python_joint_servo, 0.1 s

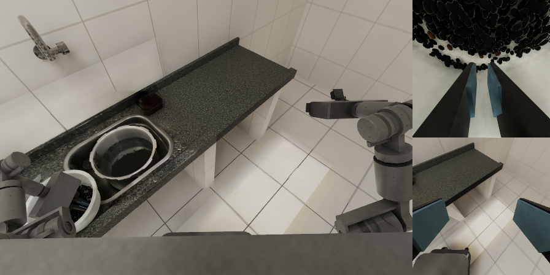R joints 131 -88 69 106 0 -99 -160, 534 -388 353, 74 1 -67, 2 -100 1, 82. L joints -106 -88 61 -79 -16 107 -59, 320 470 51, -3 -42 -90, 99 -10 2, 13. Torso joints 111. Base. Camera 77 -2 816, 59 0 -81, -1 -100 -1
right.servo_j([2.292, -1.540, 1.201, 1.848, -0.003, -1.731, -2.795])
right.gripper.move(0.082)
left.servo_j([-1.850, -1.537, 1.071, -1.374, -0.281, 1.861, -1.036])
left.gripper.move(0.013)
torso.move(0.111)
base.move(0.000, 0.000, 0.000)

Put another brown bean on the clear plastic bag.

left.servo_j([-1.850, -1.541, 1.093, -1.333, -0.287, 1.836, -1.055])
left.gripper.move(0.011)
